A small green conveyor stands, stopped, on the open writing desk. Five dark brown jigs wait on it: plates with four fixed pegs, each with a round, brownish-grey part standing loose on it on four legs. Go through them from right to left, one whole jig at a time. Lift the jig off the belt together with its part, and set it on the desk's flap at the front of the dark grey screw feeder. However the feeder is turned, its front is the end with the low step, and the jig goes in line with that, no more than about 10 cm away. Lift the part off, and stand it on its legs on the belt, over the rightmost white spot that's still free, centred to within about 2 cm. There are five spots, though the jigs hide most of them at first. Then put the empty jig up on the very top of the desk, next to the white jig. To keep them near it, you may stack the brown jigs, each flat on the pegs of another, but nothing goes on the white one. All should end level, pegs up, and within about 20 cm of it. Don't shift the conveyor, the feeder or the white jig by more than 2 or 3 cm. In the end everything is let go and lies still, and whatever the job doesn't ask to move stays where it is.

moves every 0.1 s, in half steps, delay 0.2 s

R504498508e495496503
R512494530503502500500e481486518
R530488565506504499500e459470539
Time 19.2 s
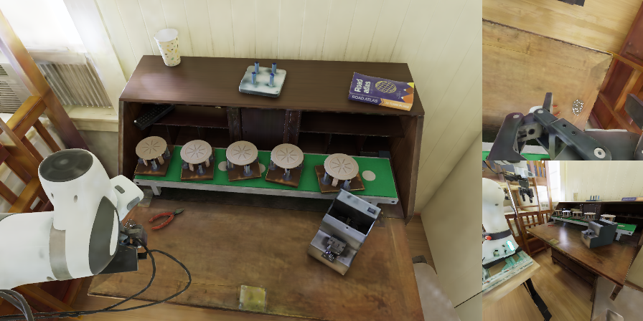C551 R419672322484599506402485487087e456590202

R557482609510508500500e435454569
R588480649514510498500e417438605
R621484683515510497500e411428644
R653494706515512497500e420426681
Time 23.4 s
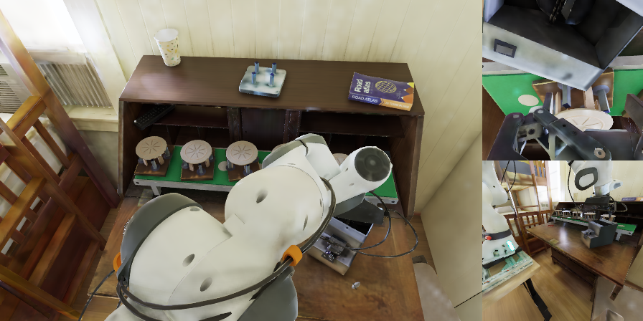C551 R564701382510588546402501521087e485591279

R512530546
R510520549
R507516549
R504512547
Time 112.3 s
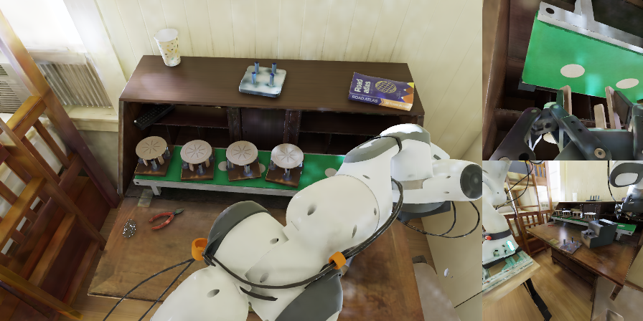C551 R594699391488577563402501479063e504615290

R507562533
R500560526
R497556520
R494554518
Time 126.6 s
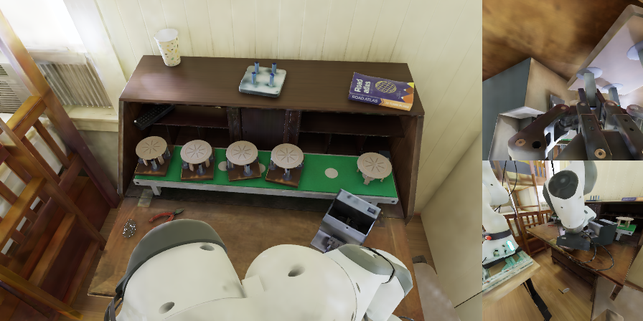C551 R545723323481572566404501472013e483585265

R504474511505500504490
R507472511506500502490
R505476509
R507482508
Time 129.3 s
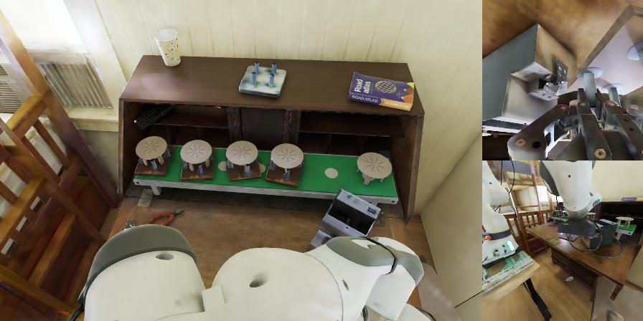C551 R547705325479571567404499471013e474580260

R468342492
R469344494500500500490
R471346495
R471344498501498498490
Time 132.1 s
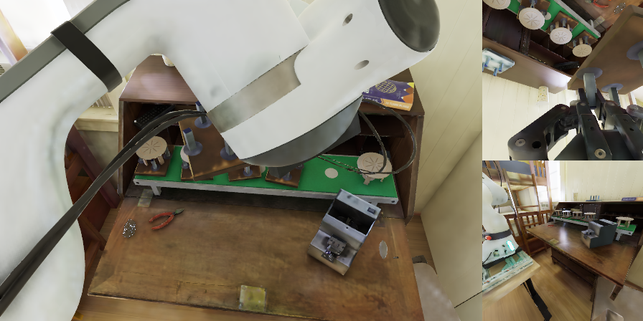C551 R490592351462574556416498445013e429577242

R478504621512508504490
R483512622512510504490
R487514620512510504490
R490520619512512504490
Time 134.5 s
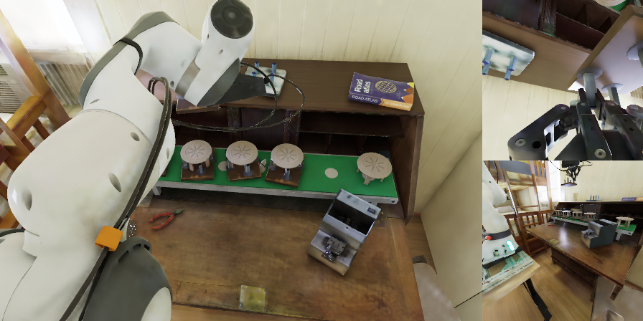C551 R475628425481575563404500471013e452578270

R512492576513510503490
R509490569513510503490
R506488563513508503490
R507486559513508503490
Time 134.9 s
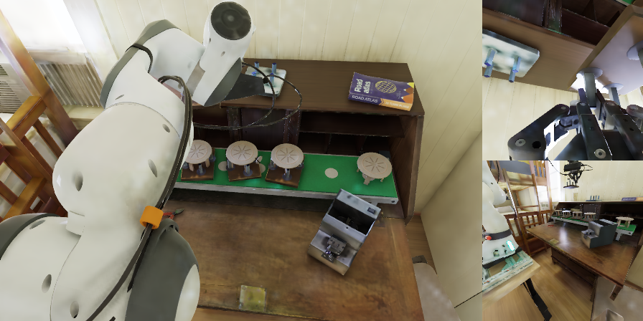C551 R476631432483575564403500474013e457580275

R508484555513506503490
R507484552513506503490
R509484550513508503490
R510484549513508503490
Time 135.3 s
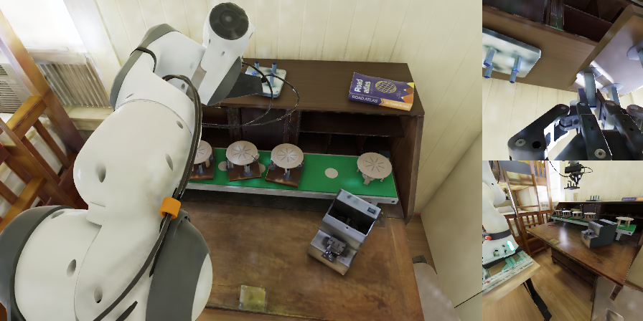C551 R476633436484575565403500476013e460581279

R508482545512506502490
R506480541512504502490
R505476535513504500490
R505476532514504501490
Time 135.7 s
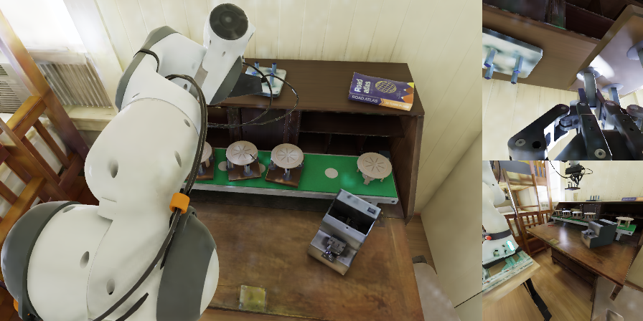C551 R477635438485575565402499478013e461582280

R504476531513504503490
R505476529512504502490
R503480525510502503490
R501486518507502501490
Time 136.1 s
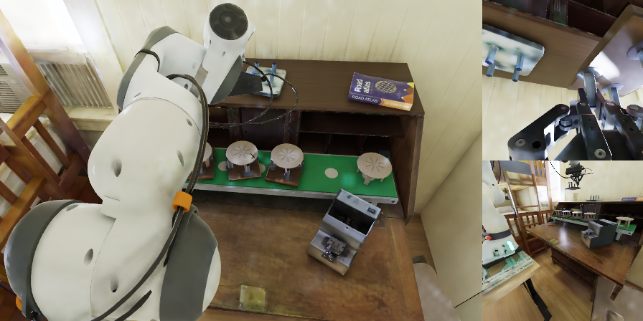C551 R477634439486573566402500479013e462583281

R501492511
R499498504
hold
hold
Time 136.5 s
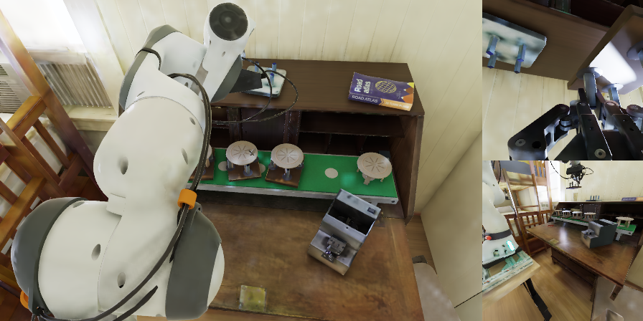C551 R477632442486571569402500480013e463583282

hold
R504516524500504500490
R508532547500510500490
R511544570500514500490
R513554584500514500490
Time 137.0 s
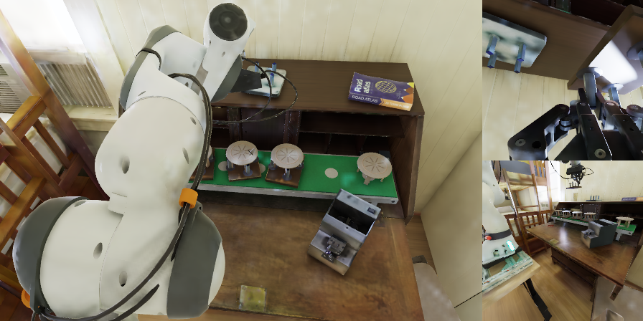C551 R478632443487571569402500481013e463584284

R514552585502514501490
R515544581502512501490
R517532569502512501490
R513518548500508500490
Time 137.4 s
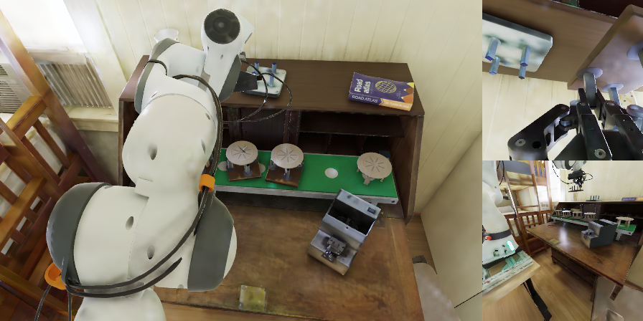C551 R479640453492571570401500489013e466590292

R512510540501506498490
R510508533501506498490
R509508527
R507510526498504499490
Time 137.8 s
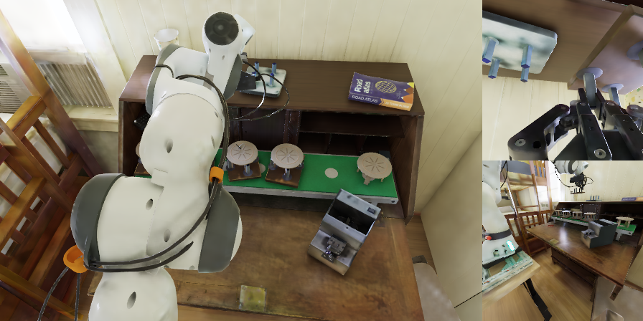C551 R480643460495571570400499493013e467595299

R507512523498504499490
R508512522
R508514519498504499490
R506514518
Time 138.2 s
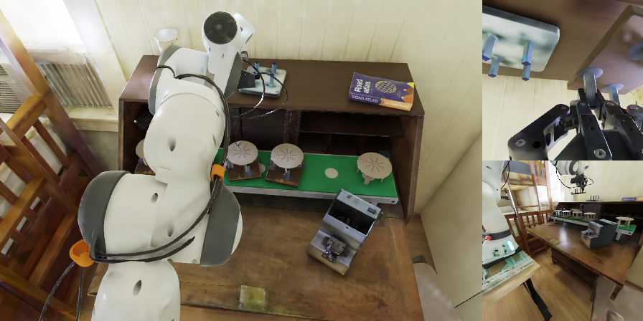C551 R481644464496570571400499496013e467598302

R506512512
R505508507
R504506501
R506504499
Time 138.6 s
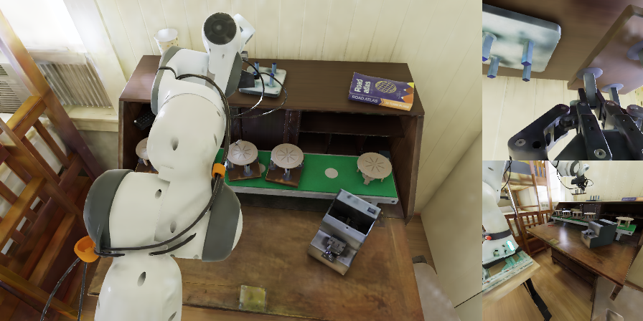C551 R481646467497570571400499497013e467600304

R504504498
R502504497
R502504497
R501504496
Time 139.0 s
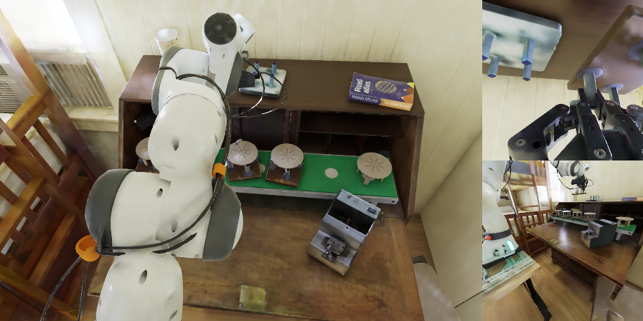C551 R482646467498570572400499497013e467601305

R501504496
hold
hold
hold
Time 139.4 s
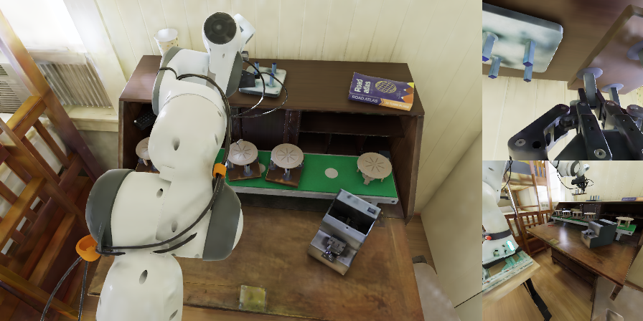C551 R482646467498571571400500497013e467601305

hold
R505522517
R510542533
R510542533
R510550536500502500490
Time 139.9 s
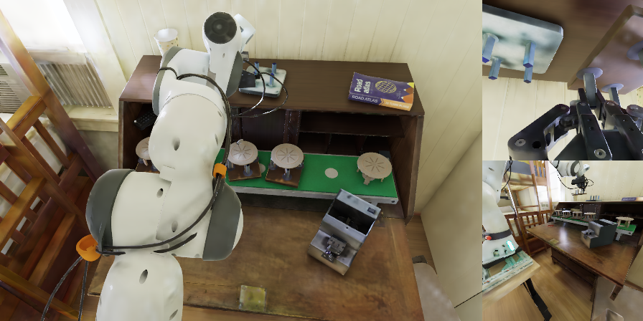C551 R482647467498571570400500497013e467601306

R510548533
R508542532
R506534528
R504528521
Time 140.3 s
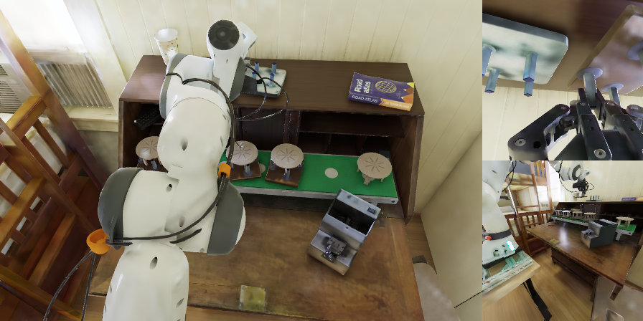C551 R484655471499572569400500498013e468606310

R503522515
R501518511506502499490
R501514508506502499490
R501508508506502499490
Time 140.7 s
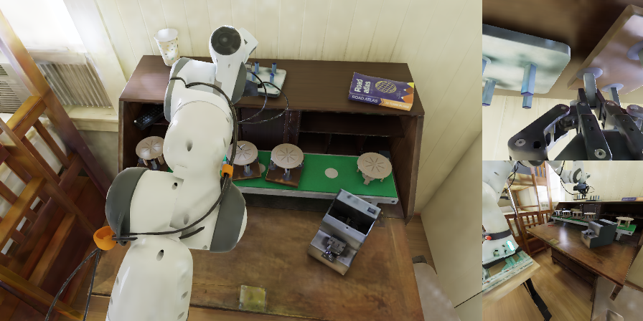C551 R484660473498573568400500498013e469610312

R499510507506502499490
R499512507507500498490
R499514507507500498490
R499512504506500499490
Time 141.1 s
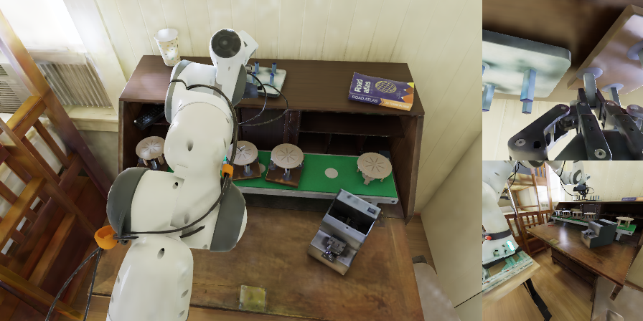C551 R484662473499573568400500499013e469611313

R500508503
hold
R499500502506500499490
R499498502506500499490
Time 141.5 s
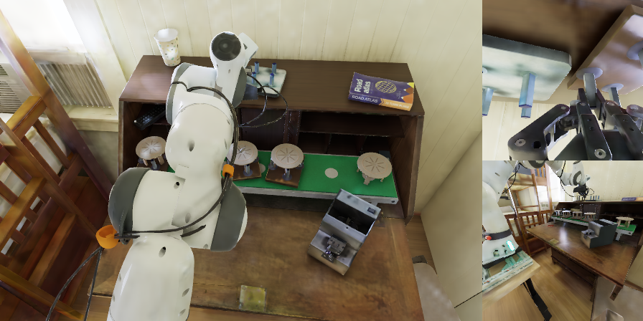C551 R484664473499573569400500499013e469611313

R499498502506500499520
R498500499506500499520
R497504498503500500520
R493520489497498500511
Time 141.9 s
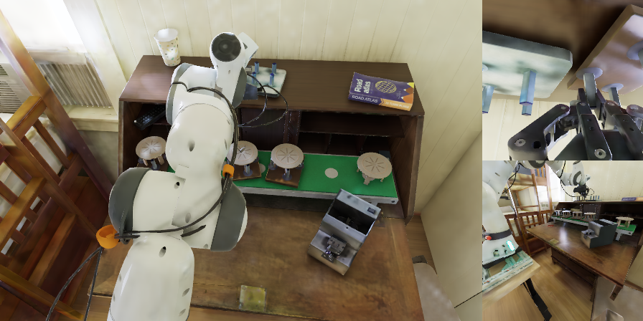C551 R485662474499571571400500499018e469611313

R494508472494498501500
R497488459494498501500
R498462448494498501500
R501446437494500501500
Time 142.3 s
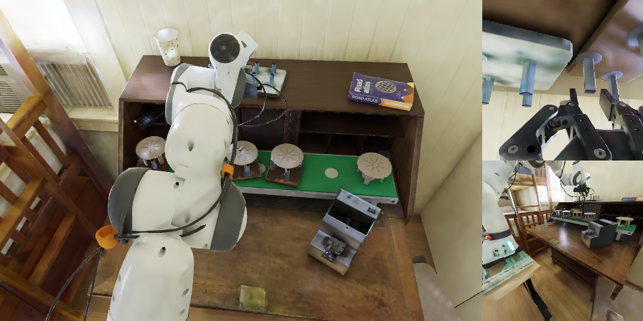C551 R484661475500569572400500499034e468610313

R504454421492508514500
R505470407490516528500
R508490394487524538500
R512502385486528543500
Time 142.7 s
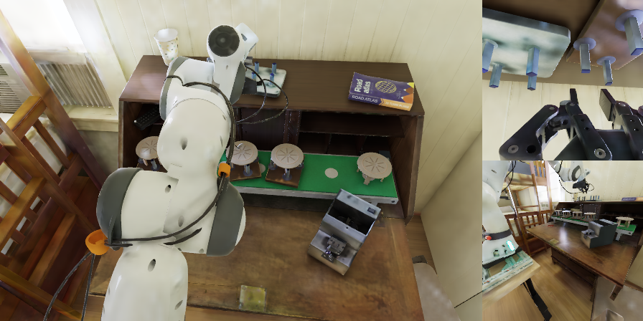C551 R485651470499568573400497502033e468604307

R512512382485530544495
R509514382485530544495
R508518387486530543500
R507518391486532543500
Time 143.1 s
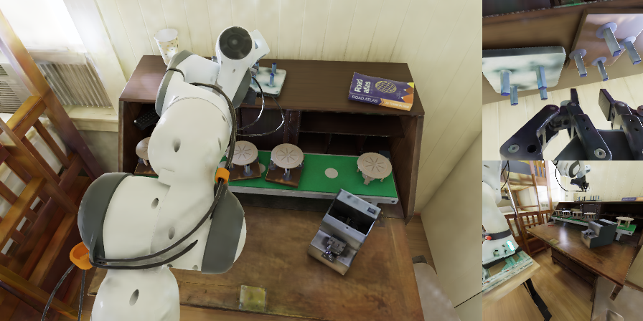C551 R487649458494569572404476516030e468595298

R506520395488532544500
R507520401489534543500
R506522405489534543500
R507522408492534542500
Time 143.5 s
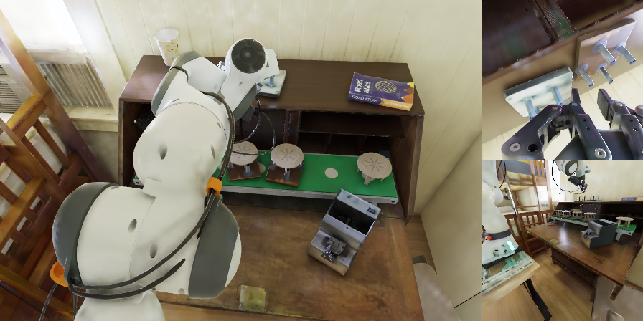C551 R490650446490570571416456532028e467588289

R506522415492536542500
R506520418493536541500
R506520425495536542500
R503520428496536540500
